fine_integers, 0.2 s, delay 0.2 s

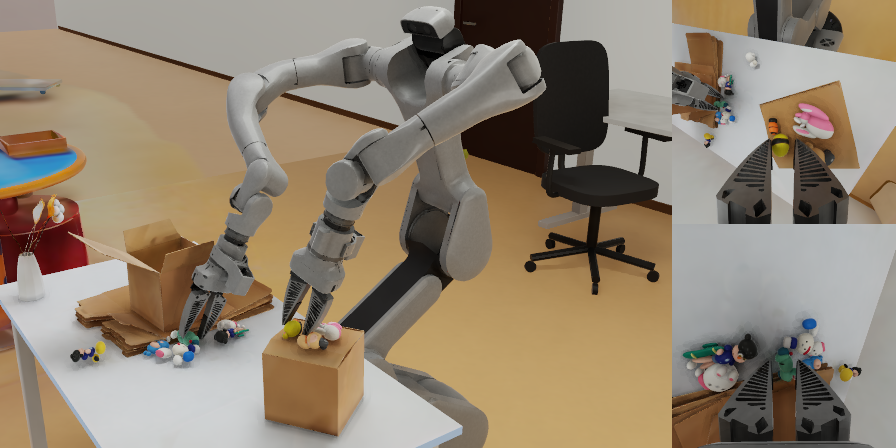R 429 -103 33, 43 -12 -89, 90 17 41, 43. L 358 261 189, 19 -30 -94, -32 88 -35, 40. Base. Camera 1038 1452 897, -51 -79 -34, -84 54 0
42908,-10321,3313,17755,20439,2811,4319,35808,26143,18870,-5331,29110,-4993,4030,0,0,0

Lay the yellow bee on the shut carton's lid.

42881,-10288,3023,17766,20459,2795,4408,35888,26098,19040,-5299,29099,-5017,4163,0,0,0
